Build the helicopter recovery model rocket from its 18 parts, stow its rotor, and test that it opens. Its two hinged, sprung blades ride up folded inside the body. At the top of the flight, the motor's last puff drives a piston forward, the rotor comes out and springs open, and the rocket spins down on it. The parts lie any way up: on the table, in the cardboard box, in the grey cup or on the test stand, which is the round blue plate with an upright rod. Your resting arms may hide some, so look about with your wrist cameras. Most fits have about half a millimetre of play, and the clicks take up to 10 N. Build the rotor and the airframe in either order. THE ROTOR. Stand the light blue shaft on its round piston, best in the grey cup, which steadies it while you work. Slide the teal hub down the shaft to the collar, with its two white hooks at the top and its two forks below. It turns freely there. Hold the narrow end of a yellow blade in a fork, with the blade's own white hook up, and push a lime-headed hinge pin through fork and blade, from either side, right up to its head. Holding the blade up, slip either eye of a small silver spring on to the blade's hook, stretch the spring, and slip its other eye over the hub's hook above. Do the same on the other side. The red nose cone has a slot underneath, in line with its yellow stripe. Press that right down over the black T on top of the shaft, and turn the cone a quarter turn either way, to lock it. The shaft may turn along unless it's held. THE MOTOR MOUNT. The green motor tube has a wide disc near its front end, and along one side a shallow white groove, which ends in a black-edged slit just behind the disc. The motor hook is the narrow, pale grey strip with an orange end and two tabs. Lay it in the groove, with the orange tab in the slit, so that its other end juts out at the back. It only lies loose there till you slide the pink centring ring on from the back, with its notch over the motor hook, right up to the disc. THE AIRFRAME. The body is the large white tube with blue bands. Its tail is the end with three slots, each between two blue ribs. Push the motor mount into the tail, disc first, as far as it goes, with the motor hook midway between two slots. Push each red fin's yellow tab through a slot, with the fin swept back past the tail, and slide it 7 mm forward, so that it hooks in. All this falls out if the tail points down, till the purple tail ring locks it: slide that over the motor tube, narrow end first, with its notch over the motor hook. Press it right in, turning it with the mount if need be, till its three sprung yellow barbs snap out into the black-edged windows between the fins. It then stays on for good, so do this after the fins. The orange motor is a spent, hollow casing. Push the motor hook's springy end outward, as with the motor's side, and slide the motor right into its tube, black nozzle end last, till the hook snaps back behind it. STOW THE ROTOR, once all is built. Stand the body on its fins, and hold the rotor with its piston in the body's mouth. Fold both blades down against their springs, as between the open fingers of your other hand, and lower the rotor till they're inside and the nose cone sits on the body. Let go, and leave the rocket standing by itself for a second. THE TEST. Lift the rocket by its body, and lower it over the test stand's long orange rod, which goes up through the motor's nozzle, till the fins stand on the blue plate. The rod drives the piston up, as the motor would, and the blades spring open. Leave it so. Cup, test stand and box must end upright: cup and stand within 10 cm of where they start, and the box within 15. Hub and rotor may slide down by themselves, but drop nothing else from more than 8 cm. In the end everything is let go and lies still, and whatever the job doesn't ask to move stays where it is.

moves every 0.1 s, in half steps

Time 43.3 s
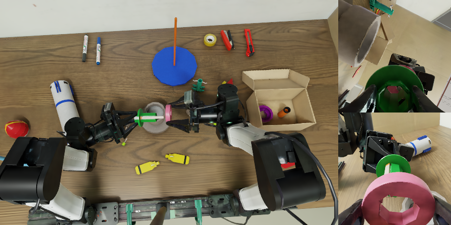C570 R496665311401511506508515599060 L472672311589508545487410541030

R493522490484502497490
R495520490486500497490
R495518490488500497490
R495516490490500497490
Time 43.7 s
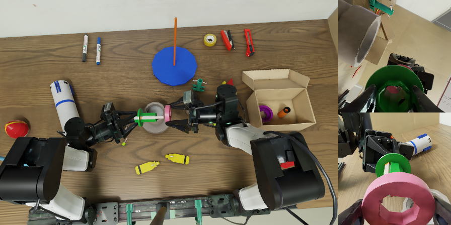C570 R496665311401511506508517598060 L472672311589508545487410541030

R495516490490500497490
R496516492490500499490
R498512496492500500490
R500506498
